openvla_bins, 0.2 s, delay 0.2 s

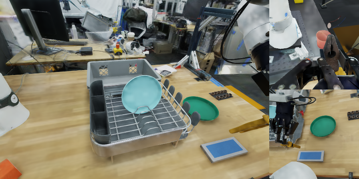R 360 44 293, -2 93 -36, -99 -5 -9, 31. Camera 480, 5 -81 -58

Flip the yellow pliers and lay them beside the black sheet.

145 124 142 114 129 127 0
